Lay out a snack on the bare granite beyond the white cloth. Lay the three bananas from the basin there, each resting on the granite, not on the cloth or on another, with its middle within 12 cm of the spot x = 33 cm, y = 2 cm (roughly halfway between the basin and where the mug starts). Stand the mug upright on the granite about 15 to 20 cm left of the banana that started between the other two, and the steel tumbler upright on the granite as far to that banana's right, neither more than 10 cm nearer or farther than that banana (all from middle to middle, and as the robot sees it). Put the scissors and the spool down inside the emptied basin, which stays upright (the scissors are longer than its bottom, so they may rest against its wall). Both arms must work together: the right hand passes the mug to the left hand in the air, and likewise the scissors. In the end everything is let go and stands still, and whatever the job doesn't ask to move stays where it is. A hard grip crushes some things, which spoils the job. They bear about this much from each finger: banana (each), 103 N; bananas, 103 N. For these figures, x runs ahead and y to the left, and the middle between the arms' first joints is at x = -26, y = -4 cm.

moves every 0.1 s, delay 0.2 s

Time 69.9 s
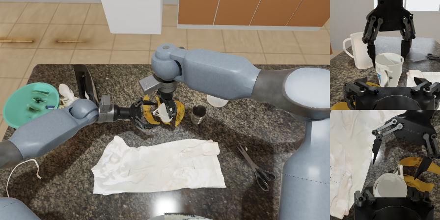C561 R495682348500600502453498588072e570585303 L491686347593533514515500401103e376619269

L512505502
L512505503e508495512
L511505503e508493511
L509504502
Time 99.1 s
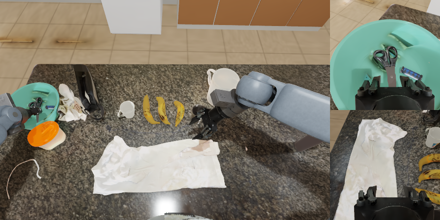C561 R519679323451587495487499599060e623593272 L335710364473580554589499546044e366606244

L502489496
L502485495
L502485495
L502484497
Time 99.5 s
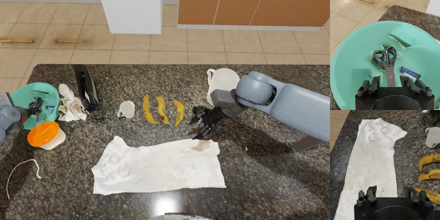C561 R519679323451587495487499599060e623593272 L336708363473580553589500546044e365606242

L502484496
L501490498
L501497500
hold
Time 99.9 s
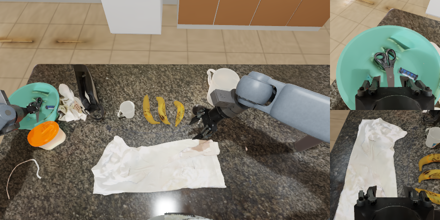C561 R519679323451587495487499599060e623593272 L337702362473580554589500546044e364606237

hold
L499496499e500499499
L498483499500497500500e500497496
L499468498500494500500e499495492
L501457497501493500500e499494488
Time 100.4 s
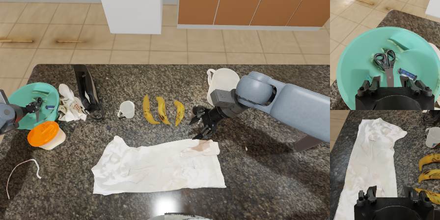C561 R519679323451587495487499599060e623593272 L336700361472580553589500546044e364606236

L504452494501494499500e499494486
L506452492501495499500e499496485
L507456491500496500500e499498487
L508466492500497500500e499500490
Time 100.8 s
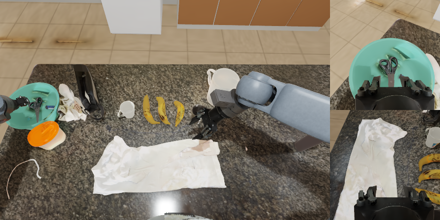C561 R519679323451587495487499599060e623593272 L336683359468580550584499555044e364604232

L506479495e499500493
L503493497e500501496
hold
L500502499
